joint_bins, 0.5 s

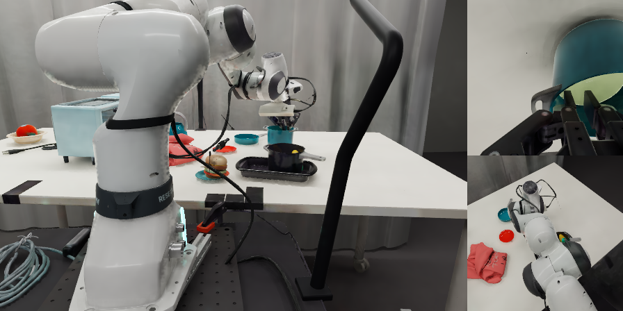R joints -19 68 -18 -54 19 150 -6, 782 -448 77, 40 -30 -87, 51 86 -6, 17. Camera -485 -121 338, 96 -8 -28, -8 -100 0

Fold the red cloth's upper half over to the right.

132 111 126 114 127 124 127 53
